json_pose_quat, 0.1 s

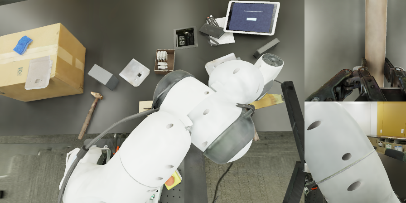R 391 -492 29, -20 4 -98, -26 96 9, 30. Camera 147 -203 954, 28 20 -94, 3 -98 -20
{"arm": {"position": [0.391, -0.492, 0.029], "rotation": [0.098, 0.133, -0.986, -0.034], "gripper": 0.030}}

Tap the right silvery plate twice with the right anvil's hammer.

{"arm": {"position": [0.360, -0.491, 0.082], "rotation": [0.137, 0.203, -0.969, -0.028], "gripper": 0.000}}
